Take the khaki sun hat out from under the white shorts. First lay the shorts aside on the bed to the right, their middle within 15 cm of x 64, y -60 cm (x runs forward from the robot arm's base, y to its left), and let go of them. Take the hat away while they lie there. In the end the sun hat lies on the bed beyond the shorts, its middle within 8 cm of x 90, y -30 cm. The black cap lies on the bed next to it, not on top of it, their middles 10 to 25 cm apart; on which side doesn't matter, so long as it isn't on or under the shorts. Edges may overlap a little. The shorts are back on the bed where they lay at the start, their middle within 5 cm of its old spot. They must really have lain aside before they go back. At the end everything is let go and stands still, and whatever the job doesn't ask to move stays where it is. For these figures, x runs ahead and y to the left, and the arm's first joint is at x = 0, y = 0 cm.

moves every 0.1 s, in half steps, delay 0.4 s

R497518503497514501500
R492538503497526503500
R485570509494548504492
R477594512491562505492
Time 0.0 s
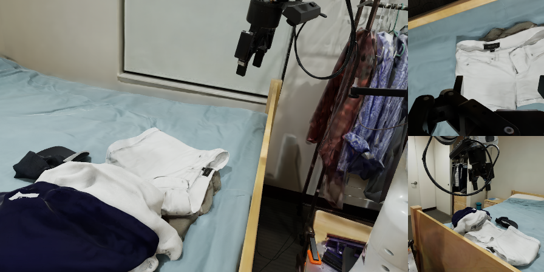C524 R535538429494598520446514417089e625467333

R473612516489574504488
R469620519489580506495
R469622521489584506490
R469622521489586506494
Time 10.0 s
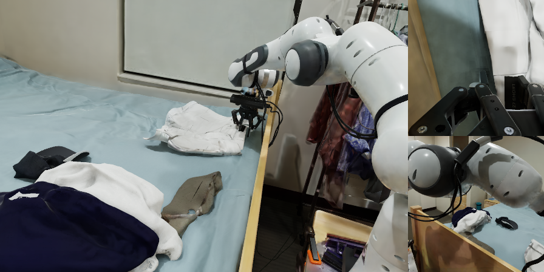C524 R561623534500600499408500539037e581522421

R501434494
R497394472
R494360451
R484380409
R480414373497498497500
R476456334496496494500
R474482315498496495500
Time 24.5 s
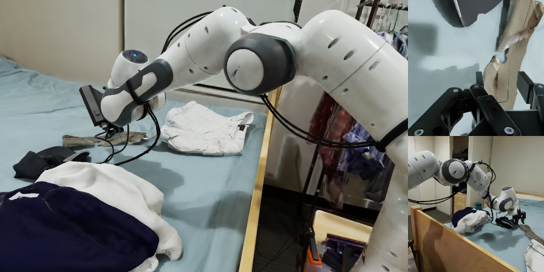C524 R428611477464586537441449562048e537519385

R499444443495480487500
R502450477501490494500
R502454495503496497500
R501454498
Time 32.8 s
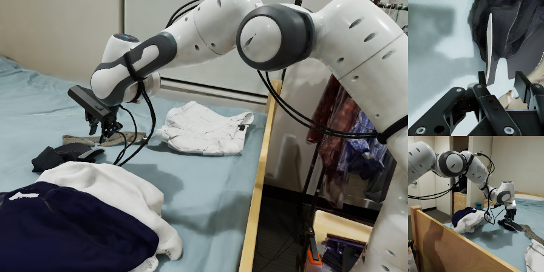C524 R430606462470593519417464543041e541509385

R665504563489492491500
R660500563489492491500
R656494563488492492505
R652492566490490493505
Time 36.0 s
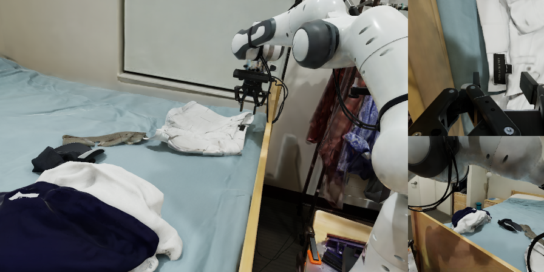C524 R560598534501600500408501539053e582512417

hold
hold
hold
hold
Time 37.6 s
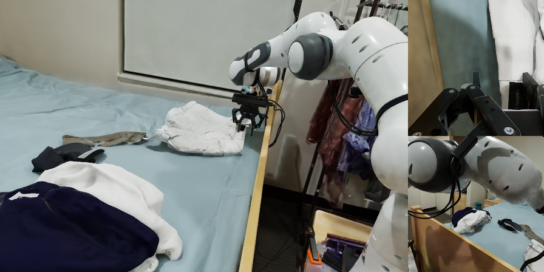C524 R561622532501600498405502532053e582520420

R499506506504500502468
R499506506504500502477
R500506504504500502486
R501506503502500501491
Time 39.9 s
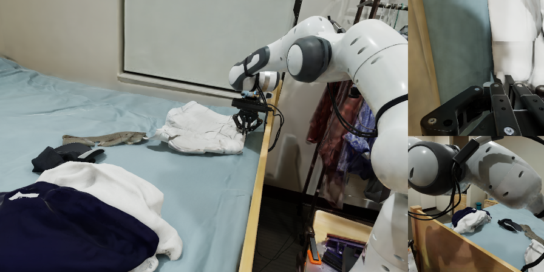C524 R561625533500600500405500532009e582521420

hold
R501476483
R501450470
R501418450
R500394432
R496394402
R498400378
R495422351
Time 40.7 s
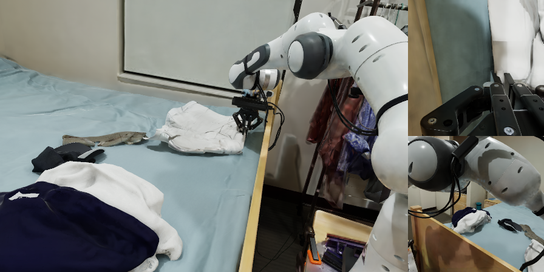C524 R561622532500600501405500532009e582517419

R492438332
R483458319
R474470313
R464482313
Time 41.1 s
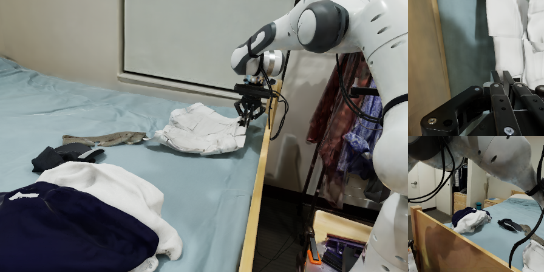C524 R559608523499600501405499532009e581501410

R458492316
R452500323
R449506330
R446518337
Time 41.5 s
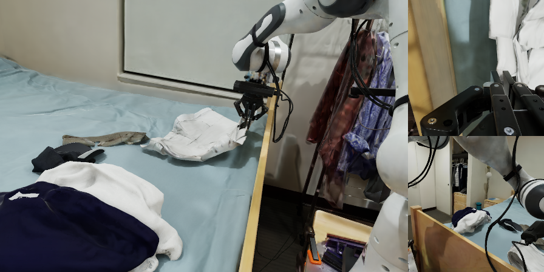C524 R555602500498600500406498533009e582484396

R443526343502500496491
R442540351
R439550358502502496491
R442554375
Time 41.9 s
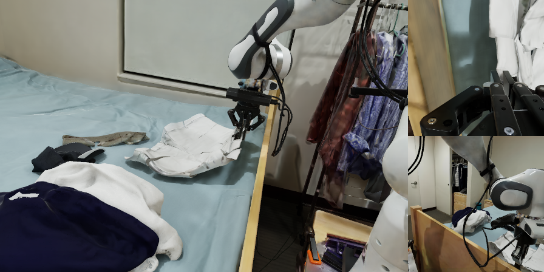C524 R546604472499600499406499533009e583474380

R444556389503500497491
R448554411
R450552425
R448548450
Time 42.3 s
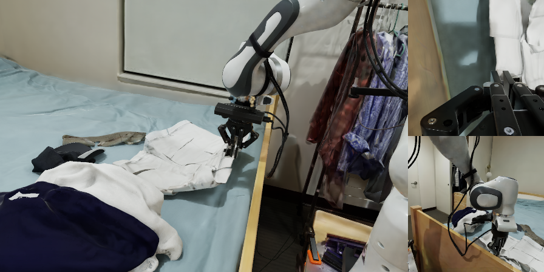C524 R538611452499600499407499536009e583470373

R444546468
R440542493
R435540508
R444532517
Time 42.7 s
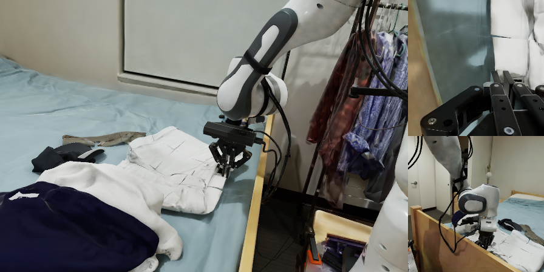C524 R532619436499600499407499537009e580470371

R452522520
R460516521
R464510521
R467508520
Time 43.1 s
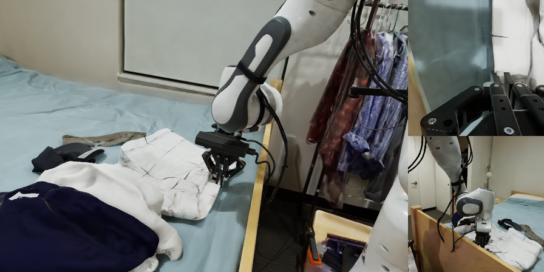C524 R528623432499600500407499537009e577472372

R467506520
R470506517
R478506514
R489504510
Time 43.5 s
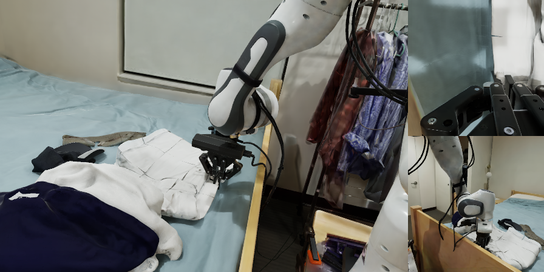C524 R526625432500600499407500537009e575473373

R497500507
R503498503
R505496502
R506496501
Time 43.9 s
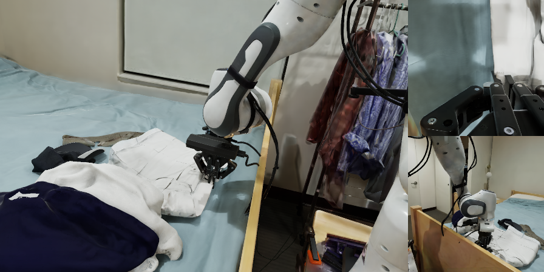C524 R522626434500600501406500535009e573474375

R507496499
R507496499
R507496499
R507496499
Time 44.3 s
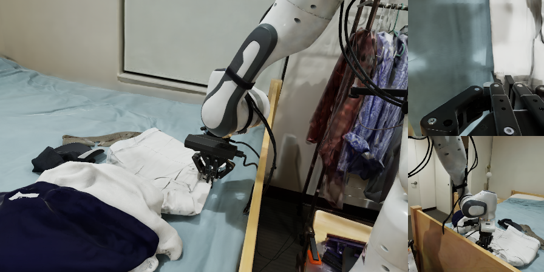C524 R522626434500600501406500535009e572475375

R507496499
R505496498
R505496498
R503496497
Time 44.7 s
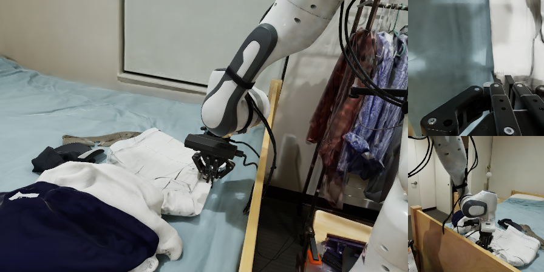C524 R522626434500600501406500535009e572475375

R503496497498500499536
R503498497498500499536
R503498497500500500536
R499500497500500500527
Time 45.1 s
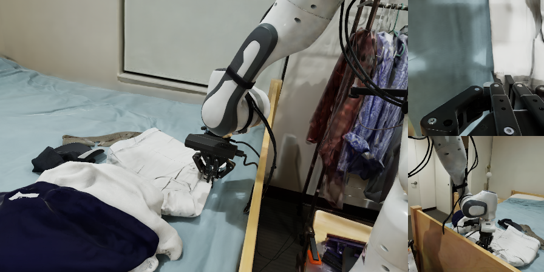C524 R522626435500600500406500535009e572475376

R497500497500500500518
R497500497500500500510
R497500497
R497500497
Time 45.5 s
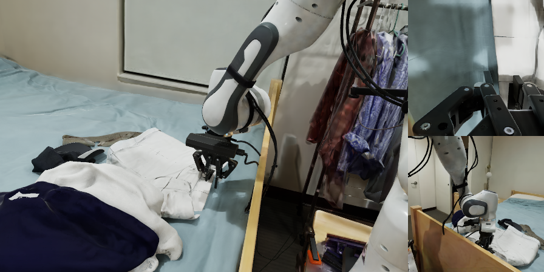C524 R523626435501600500407501536032e573475375

R497500497
R497500497
hold
hold
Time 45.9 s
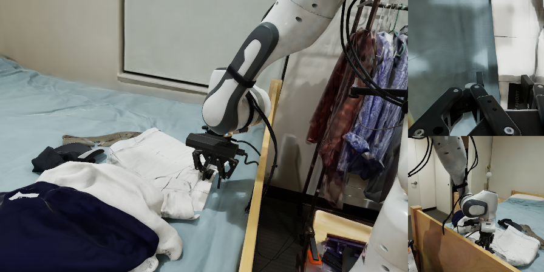C524 R523626435501600500407501536046e573475375

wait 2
R500474500
R499448502
R497404503
R496368505
R495342506
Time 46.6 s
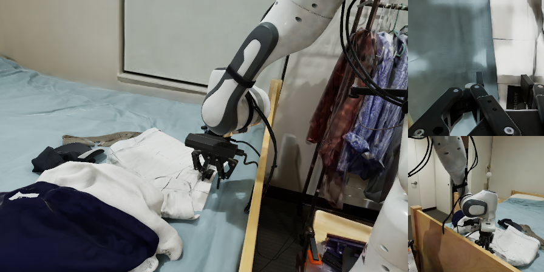C524 R522626434501600500407501536046e573474375

R494328508
R495336506
R497348507
R497382507
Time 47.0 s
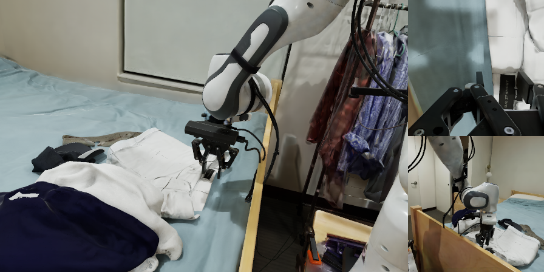C524 R521614434501600499407501536046e579470369

R497410507
R496452509
R496480509
R495498511
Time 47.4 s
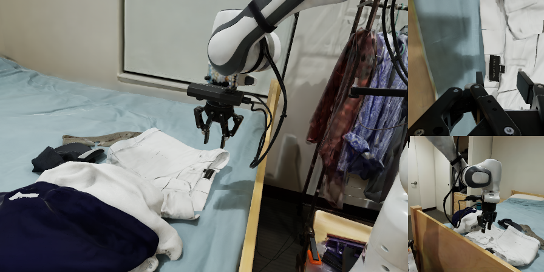C524 R521589434500600500407500536046e590465358

R495506511
R494506513
R494506513
R494504513
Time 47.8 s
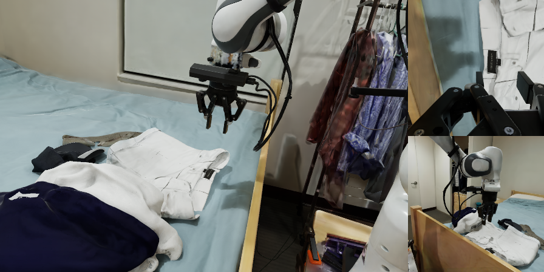C524 R521580434500600500407500536046e594464354

R493504510
R494504508
R496502505
hold
hold
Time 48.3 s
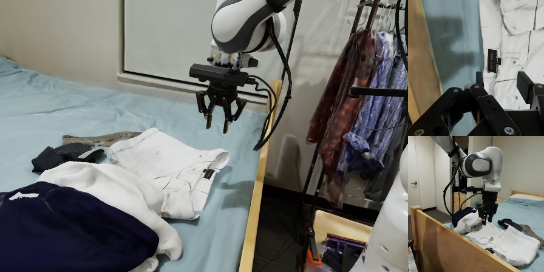C524 R521580435500600500407500536046e594464354

hold
hold
hold
hold
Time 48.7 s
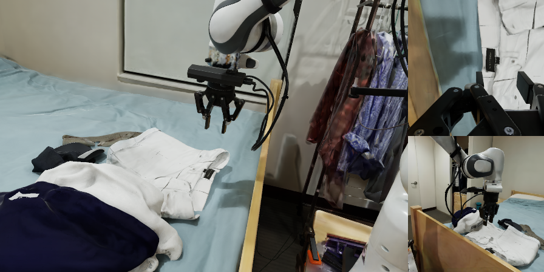C524 R520581436501600500407501536046e593464356

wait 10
R503502497
R503502497
R503504497
R501502498
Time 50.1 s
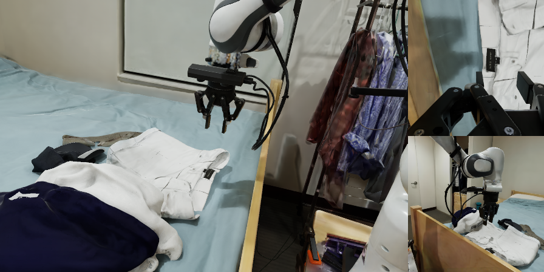C524 R520581435501600500407501536046e593464355

done
